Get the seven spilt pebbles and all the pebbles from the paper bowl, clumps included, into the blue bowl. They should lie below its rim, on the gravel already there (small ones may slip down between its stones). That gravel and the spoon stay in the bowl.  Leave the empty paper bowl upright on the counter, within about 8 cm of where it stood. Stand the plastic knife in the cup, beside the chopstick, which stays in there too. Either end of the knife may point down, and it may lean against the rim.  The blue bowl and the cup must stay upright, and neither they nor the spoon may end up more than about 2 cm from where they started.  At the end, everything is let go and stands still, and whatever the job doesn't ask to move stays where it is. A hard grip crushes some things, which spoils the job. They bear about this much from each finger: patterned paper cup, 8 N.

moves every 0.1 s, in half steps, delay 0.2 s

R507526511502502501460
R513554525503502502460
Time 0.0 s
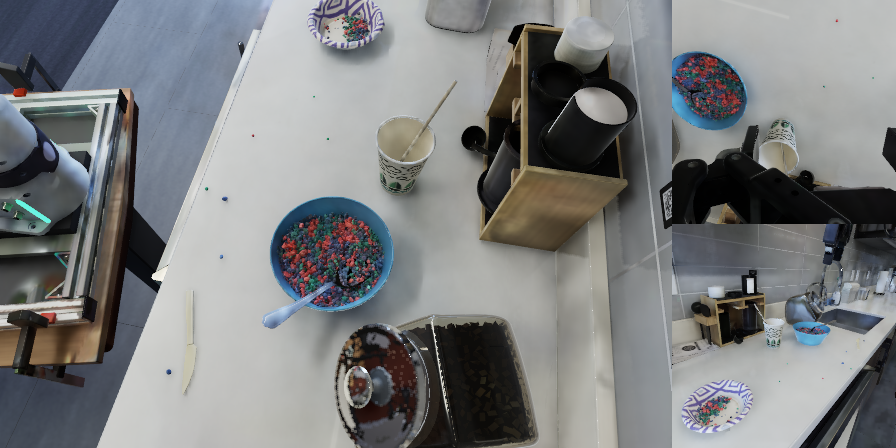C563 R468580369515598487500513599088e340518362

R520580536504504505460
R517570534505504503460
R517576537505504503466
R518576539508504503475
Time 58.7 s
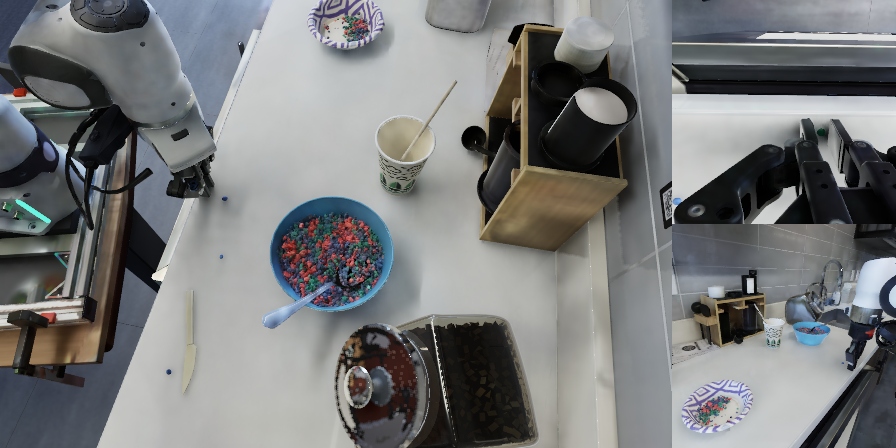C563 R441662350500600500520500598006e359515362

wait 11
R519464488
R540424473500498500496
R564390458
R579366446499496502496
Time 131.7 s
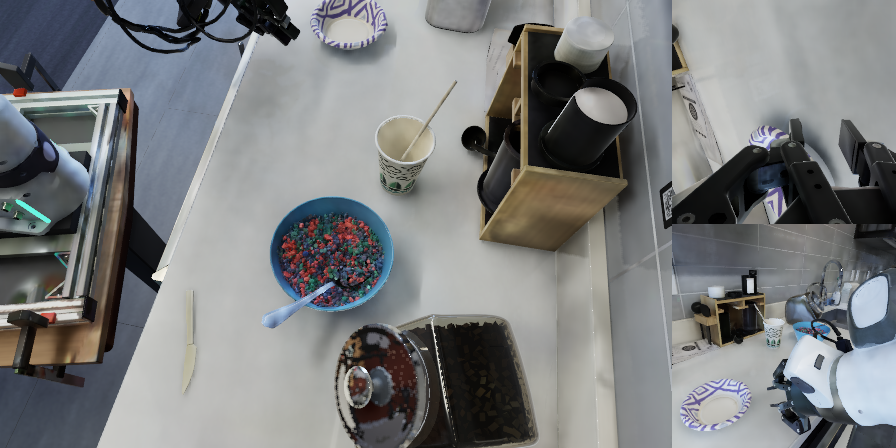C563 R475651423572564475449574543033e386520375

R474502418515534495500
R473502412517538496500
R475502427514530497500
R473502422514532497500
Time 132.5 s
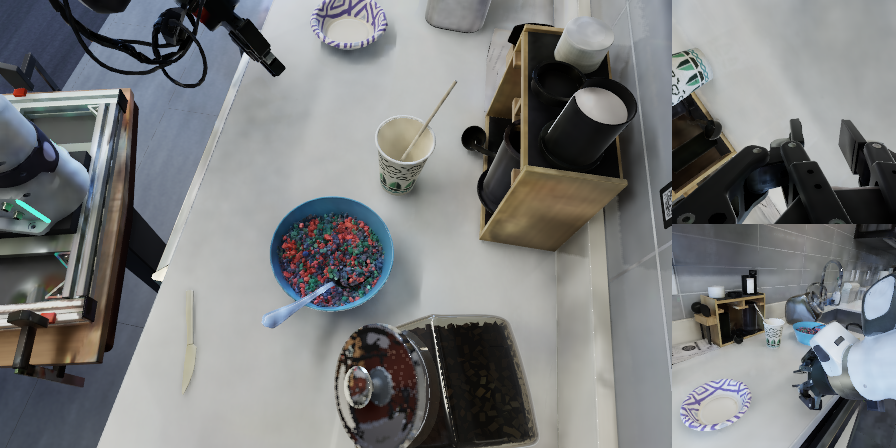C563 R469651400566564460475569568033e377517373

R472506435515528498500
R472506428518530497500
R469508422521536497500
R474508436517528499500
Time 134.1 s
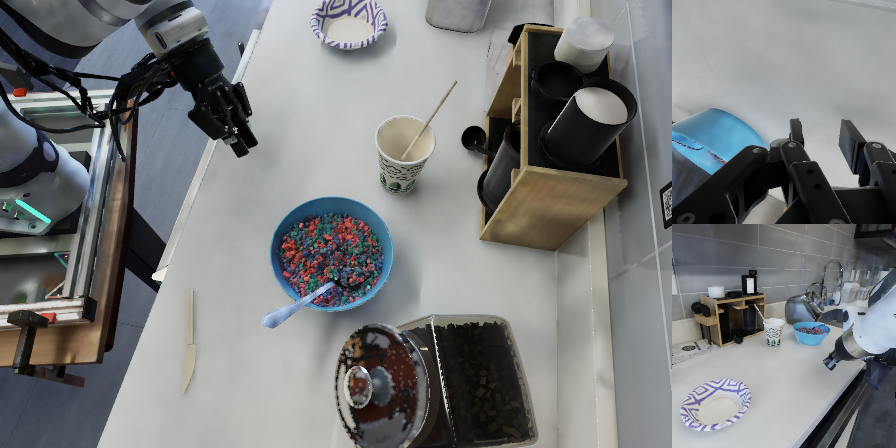C563 R459652360544571445531546583033e362515369

R471508430518532497500
R468508426519534496500
R473508441515528498500
R471508433517530496500
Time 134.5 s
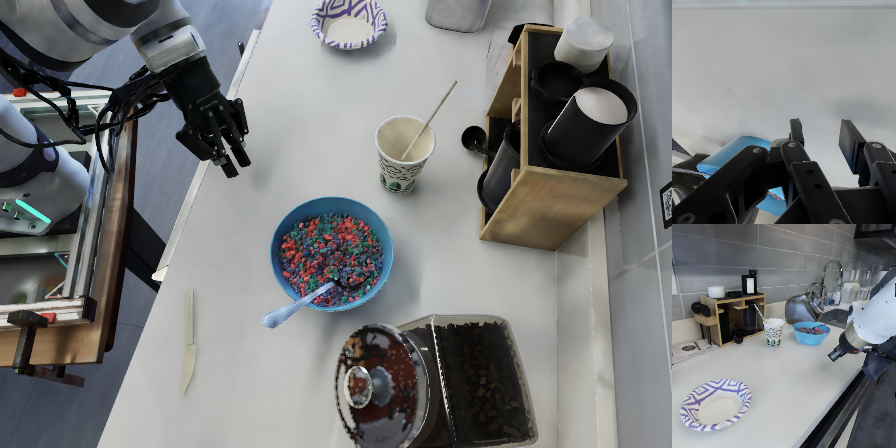C563 R456652350537574444547537580033e360515368

R470510427519534496500
R473510441517528496500
R471510433518532497500
R470510427519534496500
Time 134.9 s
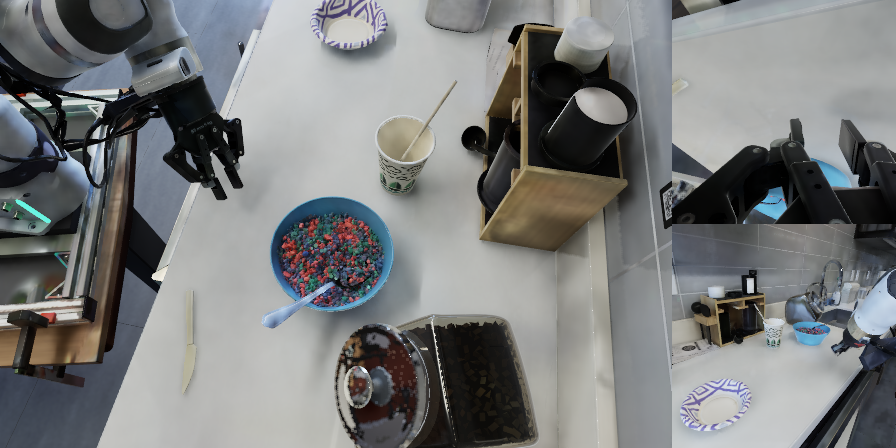C563 R453653339530577444560530574033e359515367

R475508442517528496500
R473510434518530495500
R470510427519534496500
R475510442517528496500
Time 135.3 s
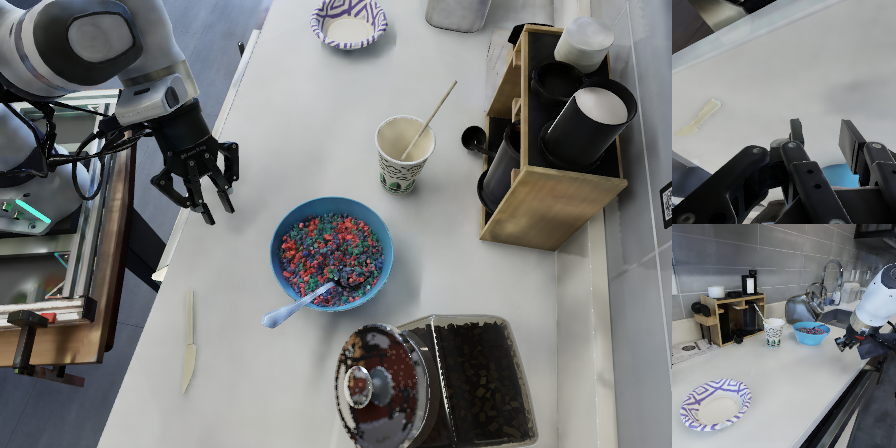C563 R450653328523581446573522564033e359515365

R473510434518530497500
R475510427519534496500
R479510440515528498500
R479512428515526498500
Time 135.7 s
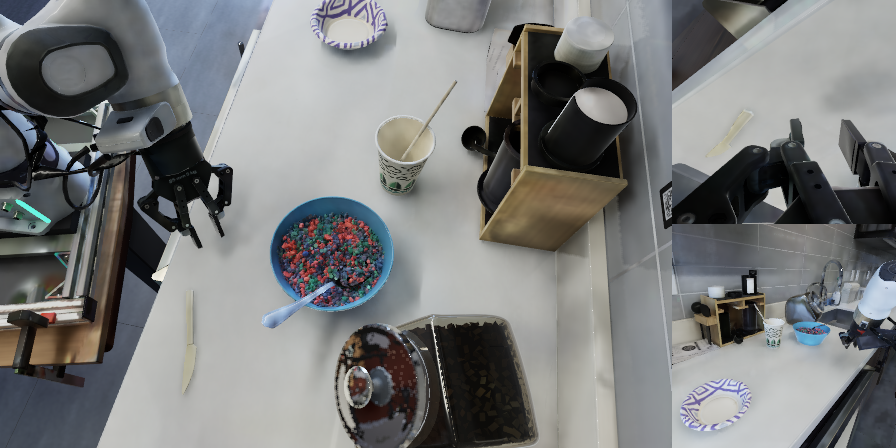C563 R447653320518584449583515554033e359515364

R481516425517526499500
R482520423517526499500
R485526427519526500500
R487530438517524499500
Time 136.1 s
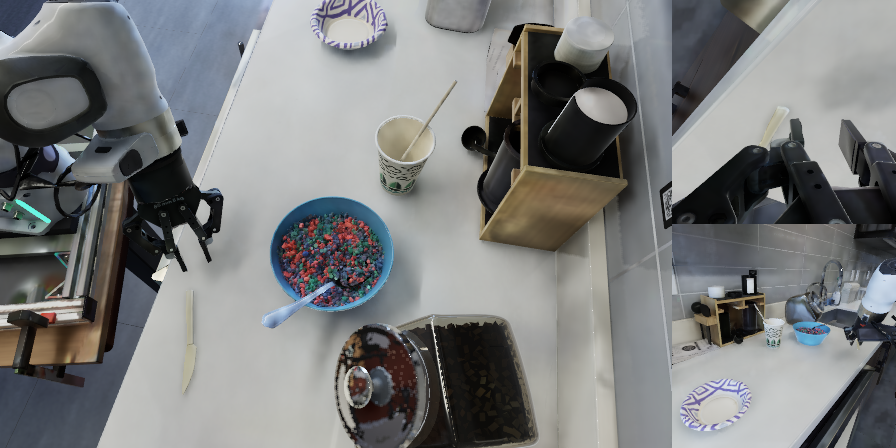C563 R444653310514586452591508540033e359515362

R492534448516520501500
R494532456515516502500
R496528469512510503500
R497530475511510502500
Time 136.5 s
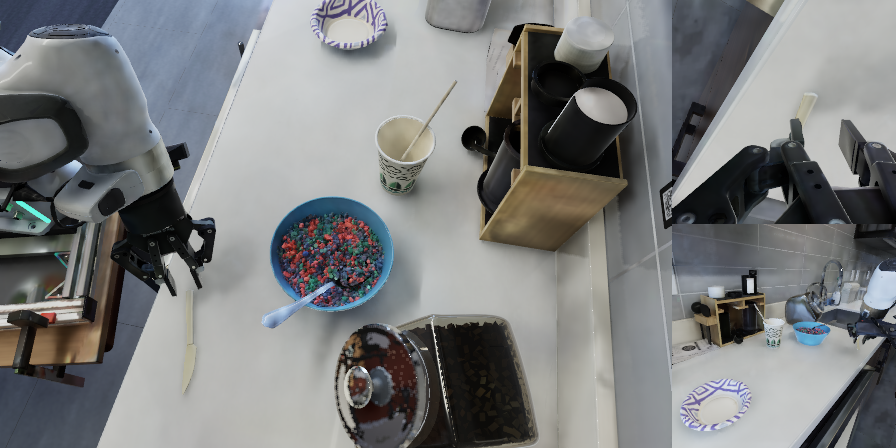C563 R442655303511589456596503529033e362515359

R497530479511510502500
R497532479511514502500
R497534479511516502500
R498534480512516500500
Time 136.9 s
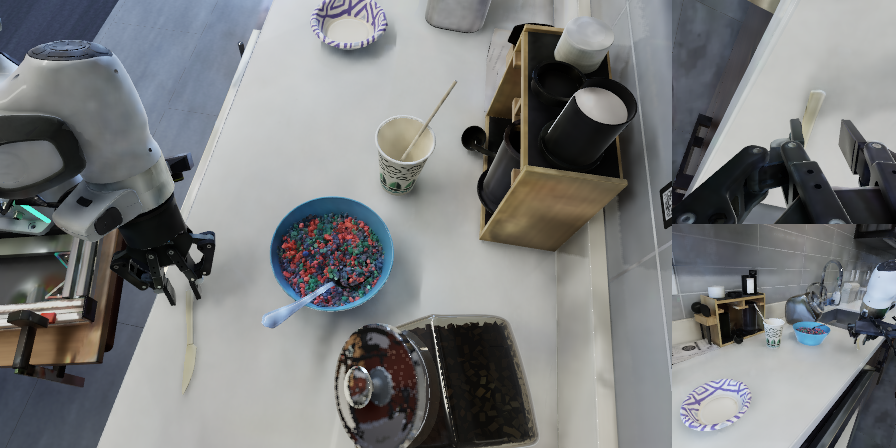C563 R441657300509591459598501522033e365515356

R499534483512514500500
R498528485509510501500
R499524487506506501500
R499520490
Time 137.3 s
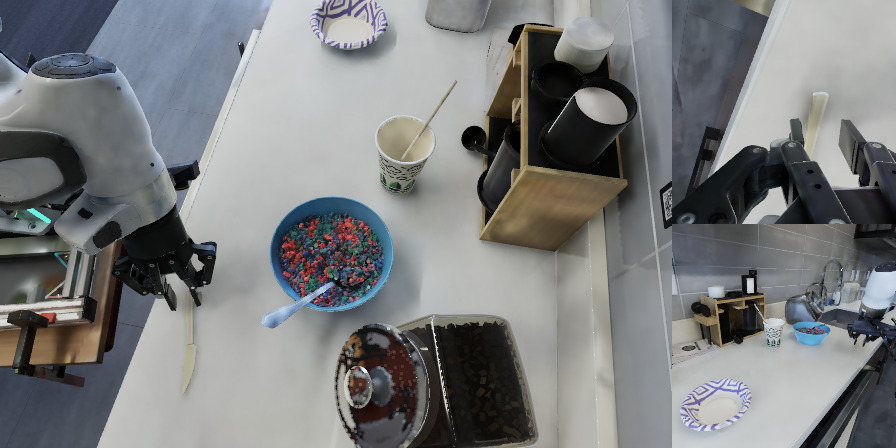C563 R441659299507592462599499516033e368515355

R499518490
R499516490
R499516490
R498516492
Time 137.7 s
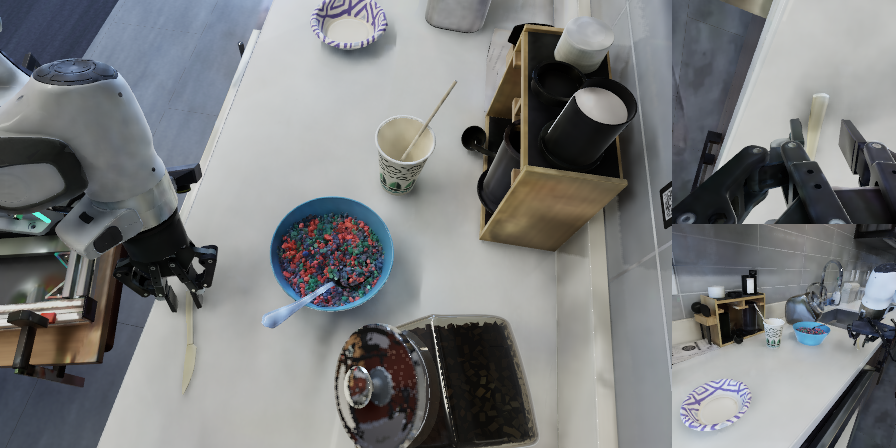C563 R441659299507592462599499515033e369515354

R499512494
R501508498
hold
R500500500500500500500
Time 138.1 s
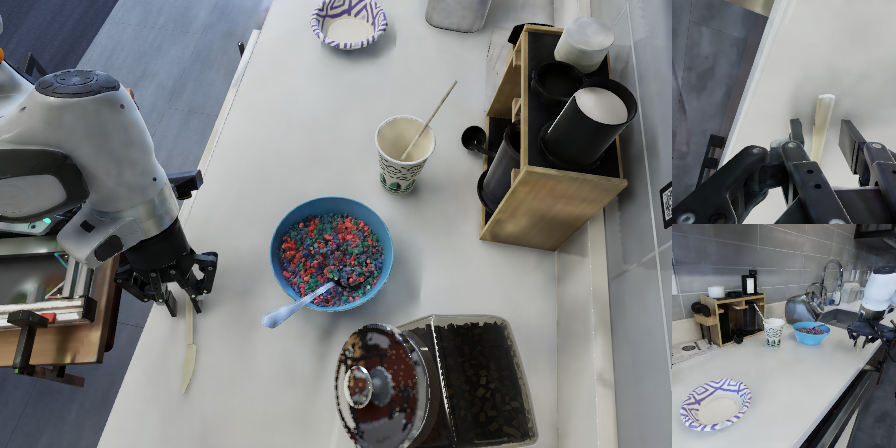C563 R441661297506593463599499513033e371516352

R500500500
hold
hold
hold
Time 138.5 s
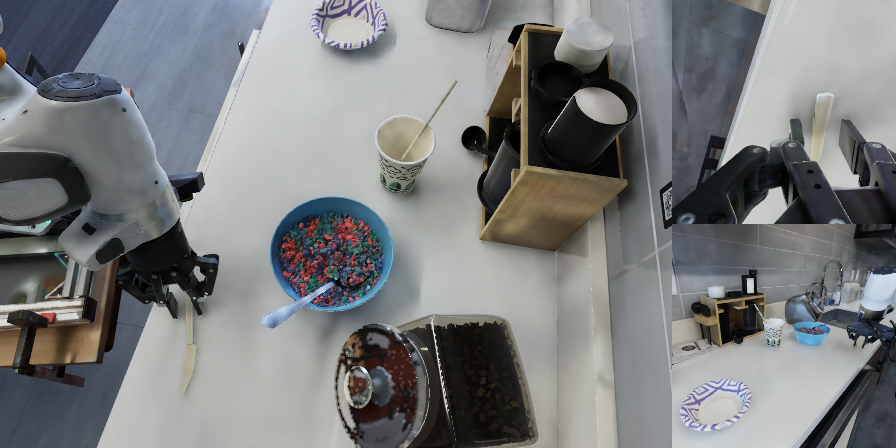C563 R441661297506593463599499513033e371516352

hold
hold
R498500503500500500468
R496500502500500500468
R496496502500500500471
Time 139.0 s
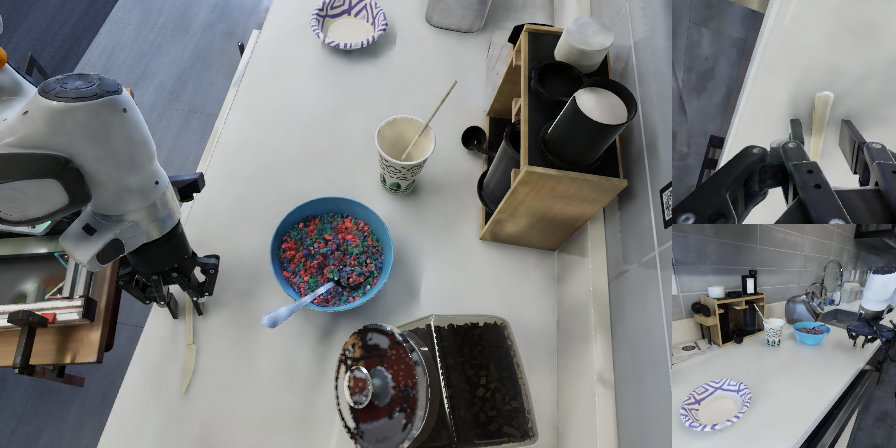C563 R441661297506593463599499513025e371516352

R495498504500500500481
R495498504500500500490
R495498504500500500490
R495498504500500500491
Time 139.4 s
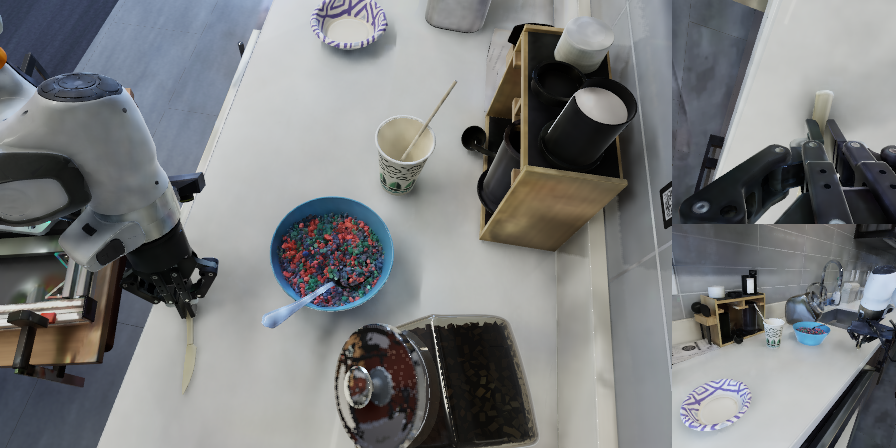C563 R441661297506593463599499513010e371516352

R495498504
R495498504
R495498504
R495498504
R495498504
R495498504
R495498504
R496498502
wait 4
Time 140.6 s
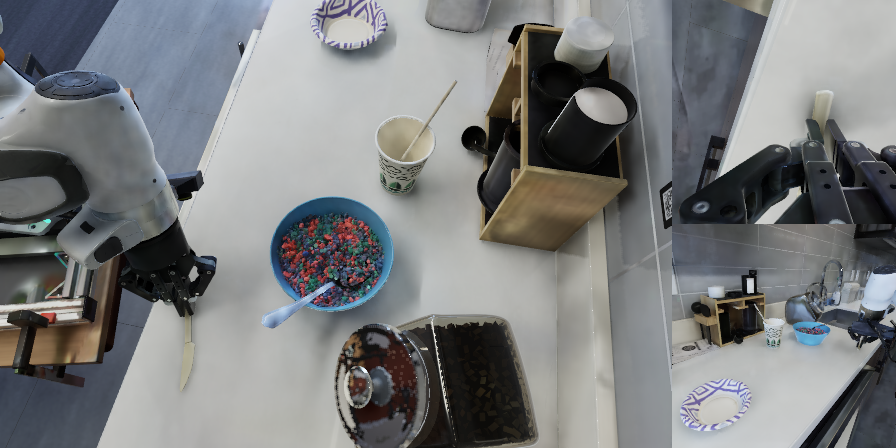C563 R441661298506593463599499513010e370515353

hold
R502498497
R502498497
R502498497
R502498497
R502498497
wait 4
R524462515512506496491
R546424531524512492491
R566388546534516488491e406494538
R573364560538516488491e392498534
R577352569541516488491
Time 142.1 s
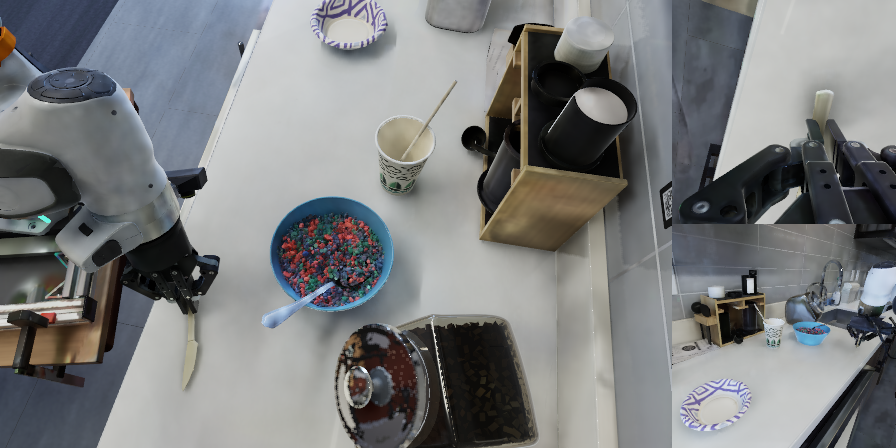C563 R447653299508596473600493506010e364515355

R576352574543516487491
R571362568542516489491
R568370561541518491491
R568376557541518491491
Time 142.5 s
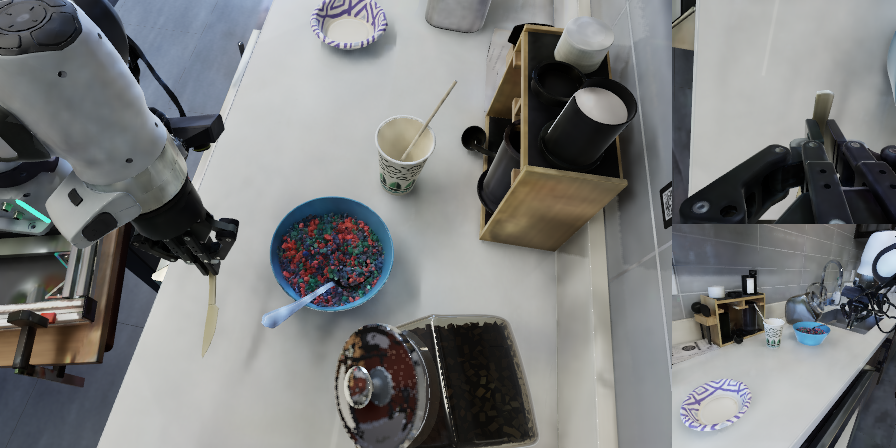C563 R457634308515598490599485496010e354515358

R571378556542518493491
R574378556542518493491
R576378555542520493490
R584386558542520493490
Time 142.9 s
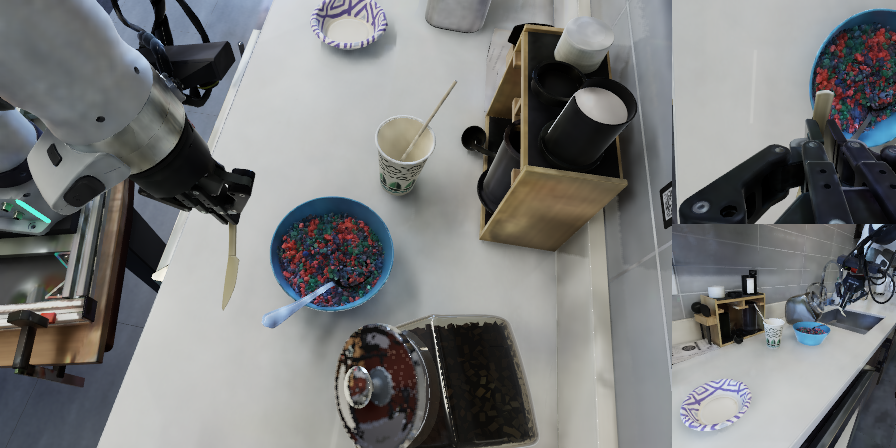C563 R467615317523597510596479483010e348516357

R589394561544522494491
R592424560542522498490
R592450557537522502490
R591474555533522504491
